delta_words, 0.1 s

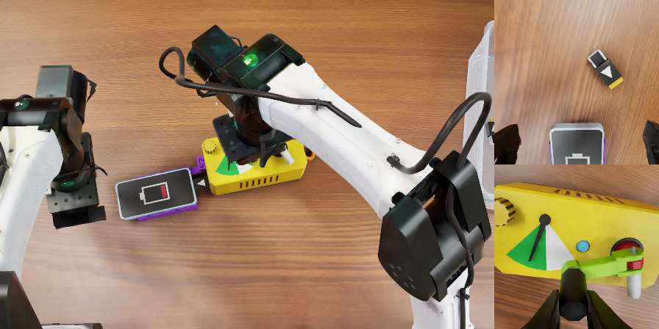R 20 781 279, -1 100 0, 93 1 36, 17. L -239 806 219, -11 99 -4, -23 2 97, 80. Camera 906, 1 95 31, 100 -1 0

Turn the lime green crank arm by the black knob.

R left 6 down 5 away 7 tipaway 0 close 17 L right 0 tipaway 0 open 1
